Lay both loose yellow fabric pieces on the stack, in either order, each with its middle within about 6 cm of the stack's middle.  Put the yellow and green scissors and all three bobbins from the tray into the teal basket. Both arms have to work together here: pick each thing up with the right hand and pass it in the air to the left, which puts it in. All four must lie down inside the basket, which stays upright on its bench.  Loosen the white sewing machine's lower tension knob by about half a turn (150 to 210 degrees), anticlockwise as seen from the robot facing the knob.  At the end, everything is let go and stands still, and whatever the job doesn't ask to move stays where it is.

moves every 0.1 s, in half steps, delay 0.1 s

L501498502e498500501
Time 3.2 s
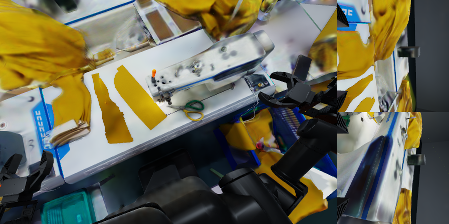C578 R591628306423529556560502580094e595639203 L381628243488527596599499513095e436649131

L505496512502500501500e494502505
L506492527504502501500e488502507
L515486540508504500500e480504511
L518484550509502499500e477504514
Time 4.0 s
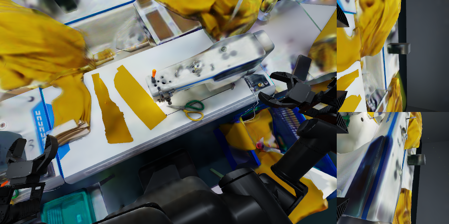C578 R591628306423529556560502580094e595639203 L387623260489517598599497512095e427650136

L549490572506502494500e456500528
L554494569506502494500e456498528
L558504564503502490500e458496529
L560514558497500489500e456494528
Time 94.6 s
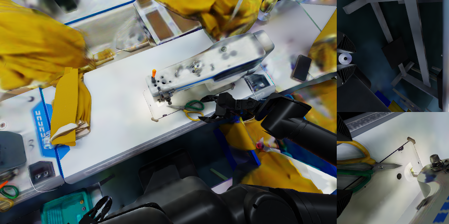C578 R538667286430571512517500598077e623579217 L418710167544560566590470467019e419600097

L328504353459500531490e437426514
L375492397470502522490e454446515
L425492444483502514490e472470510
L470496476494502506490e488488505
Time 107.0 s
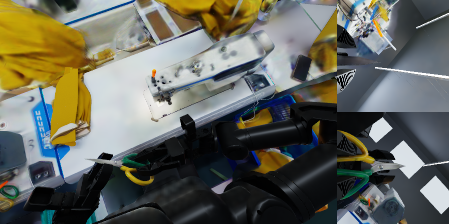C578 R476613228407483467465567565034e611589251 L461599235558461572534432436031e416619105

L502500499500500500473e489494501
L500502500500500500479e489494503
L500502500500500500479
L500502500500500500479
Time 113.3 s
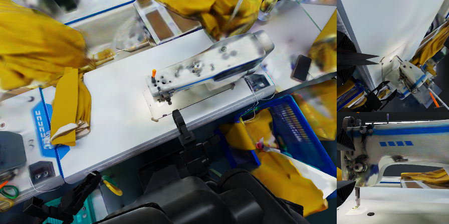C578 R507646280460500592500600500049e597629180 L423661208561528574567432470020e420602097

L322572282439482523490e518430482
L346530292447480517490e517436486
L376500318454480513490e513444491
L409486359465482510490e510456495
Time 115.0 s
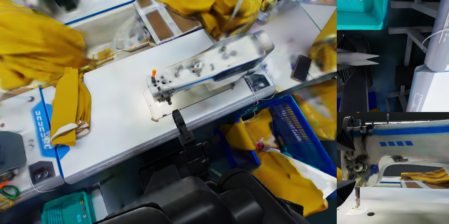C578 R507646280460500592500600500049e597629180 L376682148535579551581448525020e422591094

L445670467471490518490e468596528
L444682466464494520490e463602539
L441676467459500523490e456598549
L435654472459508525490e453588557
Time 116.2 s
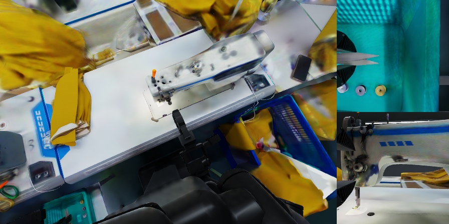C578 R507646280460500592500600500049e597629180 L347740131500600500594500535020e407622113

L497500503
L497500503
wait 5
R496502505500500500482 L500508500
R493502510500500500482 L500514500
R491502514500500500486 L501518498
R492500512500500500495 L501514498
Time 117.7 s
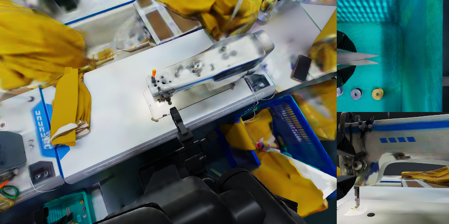C578 R504647283460500592500600500033e595632182 L347745132499600500594500535020e406625115

R498498512 L502510499
R499498510 L502508499
R499498510 L502508499
R499498510 L502508499
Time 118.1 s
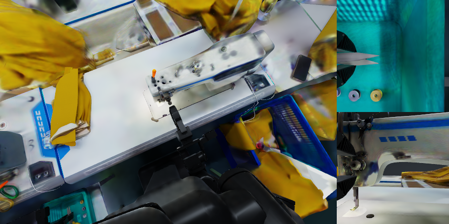C578 R504647284460500592500600500033e594634183 L347746132499600500594501535020e406626116

R498498512 L503508497
R498498512 L503508497
R498498512 L503510497
R499498510 L502508499
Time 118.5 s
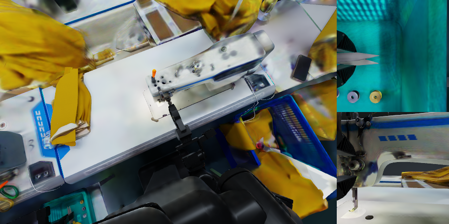C578 R503647286460500592500600500033e593635184 L347747132499600500594501535020e406626117

R499498510 L505508497
R498498512 L505506497
R500498513 L505506497
R501498511 L502506499
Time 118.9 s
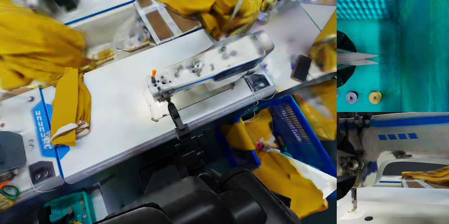C578 R502648287460500592500600500033e592636184 L347748132499600500594501535020e406627117

R502498507500500500467 L502504499501498498516
R501498504500500500467 L502502499501498498516
R501496502502500501477 L502502499501500498514
R503502503501500498484 L502502499500500500506
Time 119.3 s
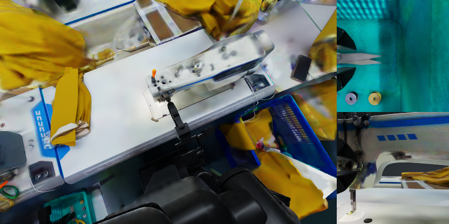C578 R502647288460500592499600500017e592636185 L347749132500600500594500535034e406627118

R503502503501500498483
R501502502501500498483
hold
R501502502
R501502502
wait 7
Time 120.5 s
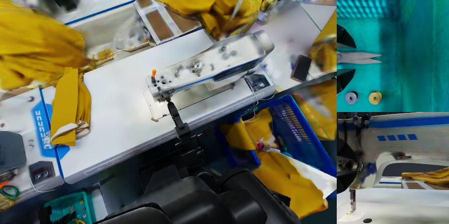C578 R502647288460500591500600500017e592636185 L347749131500600500594500535035e406627118

R501502502517500459490
R501502502536500417490
R501502502544500405490
R501502502543500407490
R501500502541500406490
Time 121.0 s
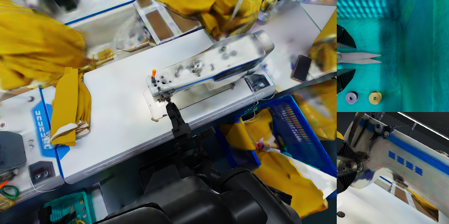C578 R502647288460500592561575526017e595635188 L347749131500600500594500535035e406627118

R501500502542500404490
R499498502542500404490
R499498502542498404490
R499498502541498406490
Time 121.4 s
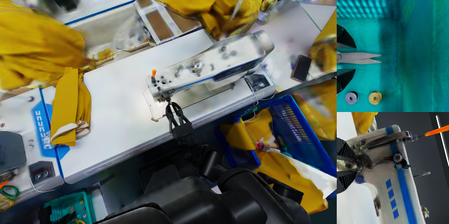C578 R503648288461500592592506539017e600632194 L347749131500600500594500535035e406627118

R498498501541498406490
R498498501539500405490
R498498501539500405490
R496498501539498405490
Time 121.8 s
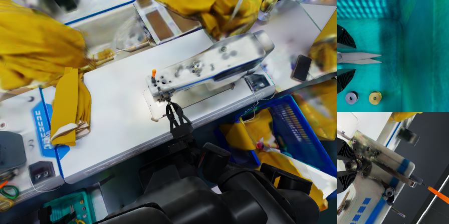C578 R503648288460500592569433529017e604630204 L347749131500600500594500535035e406627118

R496498499539498405490
R494500498539500405490
R494500498541500406490
R494500498526498441490
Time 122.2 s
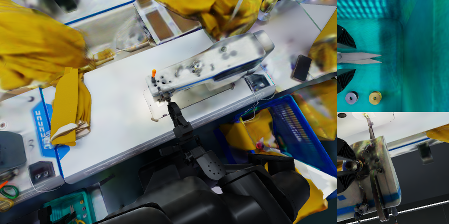C578 R503647288461500592514401506017e602633216 L347749131500600500594500535035e406627118

R500500500500500500490
R500500500500500500490
hold
hold
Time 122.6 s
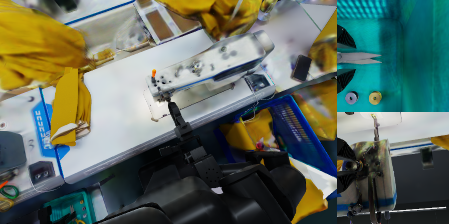C578 R504647288460500592511401505017e601634219 L347749131500600500594500535035e406627118

hold
hold
R500498500500500500521
R500498500500500500521
R500500500500500500519
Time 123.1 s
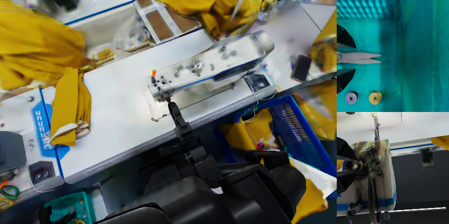C578 R504647289460500592511401505030e601634219 L347749131500600500594500535035e406627118

R498502499500500500508
hold
hold
hold
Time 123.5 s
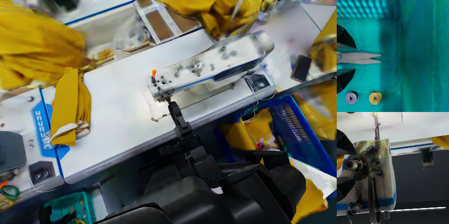C578 R504647289460500592511401505037e602633219 L347749131500600500594500535035e406627117

hold
R505492489 L500488500
R508486480 L500476500
R519472472504498501500 L499446502
R527460473509498505500 L499420502
R534452477515500507500e534462473 L497406503
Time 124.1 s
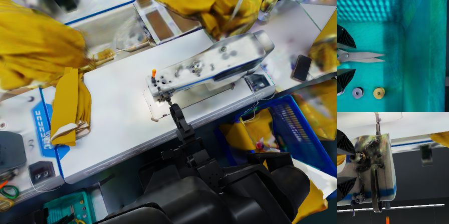C578 R507641284460495591513401501037e605630217 L348739131500600500593500536035e407622112

R537450482517500507500e533458475 L497406503
R538450491519502508500 L497406503
R537448495520500508500 L498406501
R521468498513500504500 L500444500
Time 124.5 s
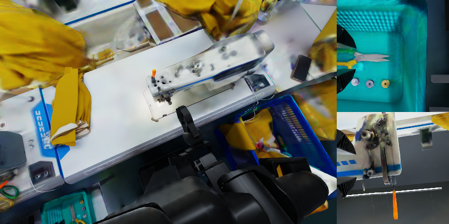C578 R514631281461481590519403487037e610623215 L347720131500600500593500535035e409613106

R506488502 L500482500
L504500499
hold
hold
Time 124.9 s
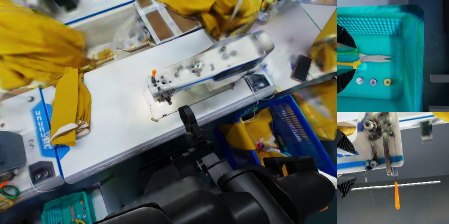C578 R515629281461479590519403486037e612621216 L347718131499600500594501535035e410610104

hold
hold
hold
hold
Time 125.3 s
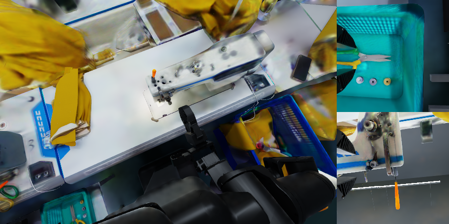C578 R515629281461479590519403485037e612621216 L347718131499600500594500535035e410610104

hold
hold
hold
hold
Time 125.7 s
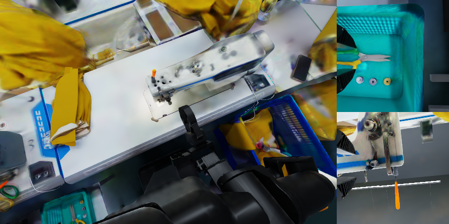C578 R515629281461479590519403485037e612621216 L347718131499600500594500535035e410610104

hold
hold
hold
hold
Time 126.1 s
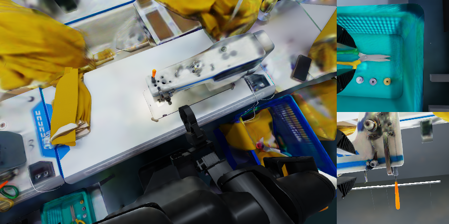C578 R515629281461479590519403485037e612621216 L347718131499600500594500535035e410610104

done
